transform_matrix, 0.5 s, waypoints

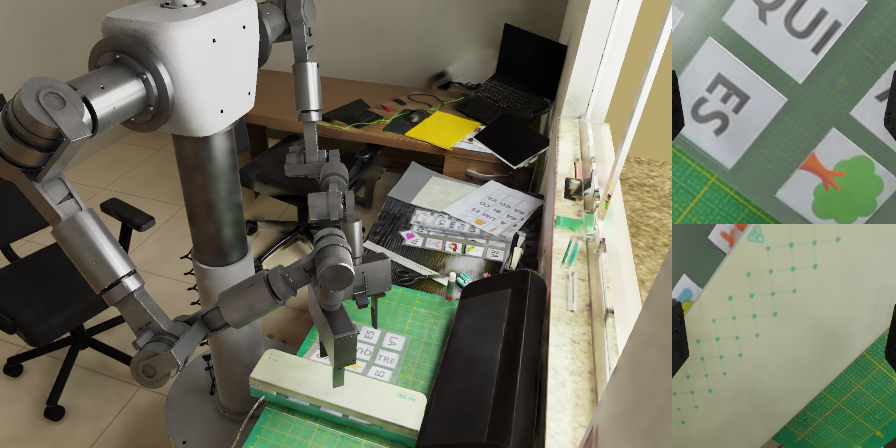R 411 -233 114, 0 0 -100, 66 -75 0, 74. L 403 -46 48, 16 -19 -97, -76 -65 1, 75. Base. Camera 688 -889 957, -31 76 -56, 93 38 0
right matrix: 0.755 0.656 0.003 0.411 0.656 -0.755 0.001 -0.233 0.003 0.001 -1.000 0.114; gripper: 0.074
left matrix: 0.631 -0.759 0.159 0.403 -0.734 -0.651 -0.193 -0.046 0.249 0.005 -0.968 0.048; gripper: 0.075
base: 0.000 0.000 0.000

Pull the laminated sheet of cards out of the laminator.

right matrix: 0.756 0.654 0.007 0.413 0.654 -0.757 0.004 -0.232 0.008 0.002 -1.000 0.111; gripper: 0.000
left matrix: 0.627 -0.761 0.164 0.405 -0.737 -0.648 -0.191 -0.045 0.251 -0.001 -0.968 0.044; gripper: 0.059
